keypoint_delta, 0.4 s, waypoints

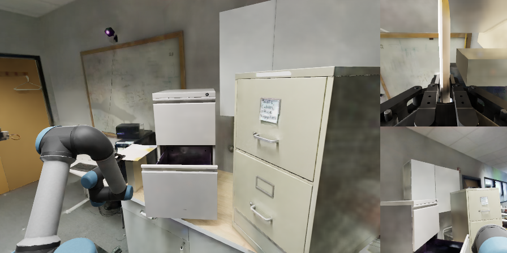R -447 469 1126, 27 0 96, 0 100 -1, 13. Camera 749, -1 24 97, 100 4 0

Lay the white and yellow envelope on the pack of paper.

R499536512500512499500486500
